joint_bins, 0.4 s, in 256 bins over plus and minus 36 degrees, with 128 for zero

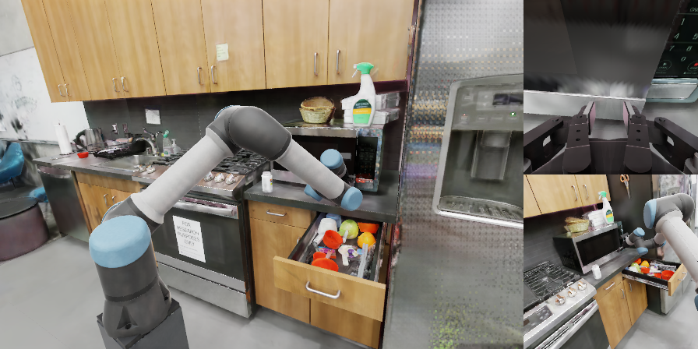R joints -208 -34 74 -179 -62 -23, 897 -188 76, 81 11 -57, 14 -99 1, 33. Camera -204 -552 483, 76 57 -31, 59 -81 -6

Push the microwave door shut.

129 131 121 131 127 129 100
